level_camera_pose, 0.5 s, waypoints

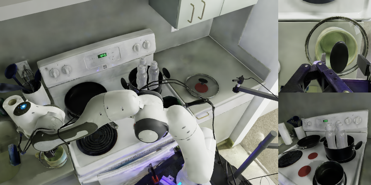R -432 1025 495, 2 100 -1, 42 -2 -91, 64. Camera 1147, 0 76 65, 100 0 0
R392756374502600499542498409064

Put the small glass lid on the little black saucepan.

R392758375500600500542500409061
